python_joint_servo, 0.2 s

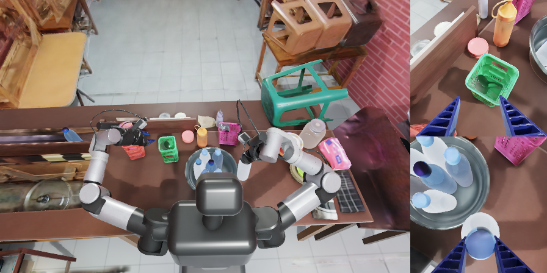R joints -81 -81 27 -123 -107 98 -56, 332 -183 332, 32 23 -92, 57 -82 -1, 33. L joints -56 86 -35 -76 121 66 138, 504 319 272, 46 -56 -70, -77 -63 0, 51. Camera -159 10 1339, 52 1 -85, -2 -100 -2
right.servo_j([-1.422, -1.413, 0.479, -2.138, -1.861, 1.719, -0.978])
right.gripper.move(0.033)
left.servo_j([-0.981, 1.505, -0.603, -1.331, 2.119, 1.158, 2.406])
left.gripper.move(0.051)

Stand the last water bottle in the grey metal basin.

right.servo_j([-1.537, -1.363, 0.535, -2.079, -1.827, 1.689, -0.967])
right.gripper.move(0.015)
left.gripper.move(0.052)
